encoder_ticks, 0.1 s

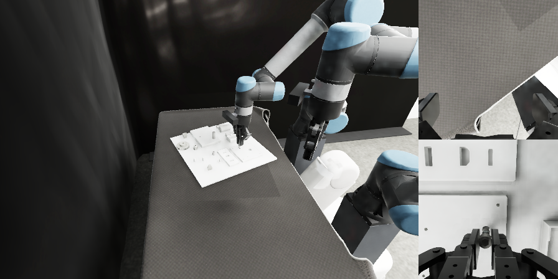R joints -186 -87 135 -139 -90 -24, 398 -154 57, 1 0 -100, 32 -95 0, 11. L joints -204 -118 116 -88 -90 17, 325 253 311, 0 0 -100, -66 -75 0, 85. Camera 672 709 696, -12 -81 -57, -99 15 -1
-64,1062,3586,464,1024,1776,11,-276,711,3368,1042,1027,2242,85

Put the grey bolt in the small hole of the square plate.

-63,1066,3587,462,1023,1776,0,-276,711,3368,1042,1027,2242,85
